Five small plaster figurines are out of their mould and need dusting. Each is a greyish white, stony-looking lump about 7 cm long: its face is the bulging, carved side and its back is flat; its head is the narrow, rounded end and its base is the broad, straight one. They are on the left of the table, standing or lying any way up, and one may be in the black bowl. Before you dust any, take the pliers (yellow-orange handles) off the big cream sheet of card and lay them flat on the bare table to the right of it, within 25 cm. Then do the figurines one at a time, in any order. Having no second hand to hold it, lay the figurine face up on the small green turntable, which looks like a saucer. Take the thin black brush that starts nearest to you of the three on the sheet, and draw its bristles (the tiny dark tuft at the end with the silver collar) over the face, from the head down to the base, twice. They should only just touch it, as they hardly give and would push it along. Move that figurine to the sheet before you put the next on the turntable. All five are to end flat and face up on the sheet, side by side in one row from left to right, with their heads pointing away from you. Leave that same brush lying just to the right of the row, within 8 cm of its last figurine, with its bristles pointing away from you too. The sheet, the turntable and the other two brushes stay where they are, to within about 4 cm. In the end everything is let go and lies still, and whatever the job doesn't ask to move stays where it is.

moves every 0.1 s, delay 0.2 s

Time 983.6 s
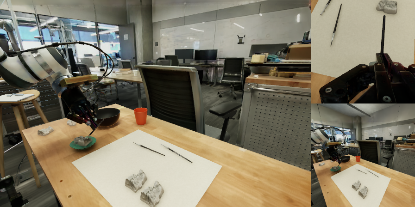C518 R442567384560573466451500413004e384434324

R484485514500492500497
R474492517499489501497
R471497516498489501497
R476499513498490501497
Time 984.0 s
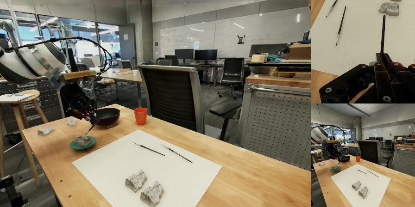C518 R439563388561573470454502411004e382433322

R482501509498493501497
R487502507498496500497
R493502505498497500497
R497505503
